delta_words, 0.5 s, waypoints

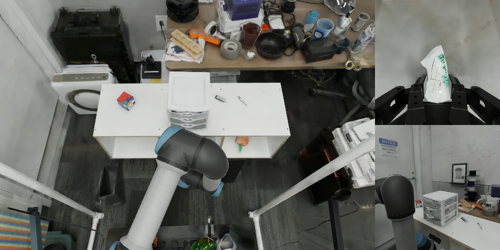R 14 1383 569, 0 83 56, 100 0 0, 34. Camera 1116, -1 89 45, 100 1 0

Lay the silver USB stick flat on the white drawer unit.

R left 1 up 7 near 9 open 18
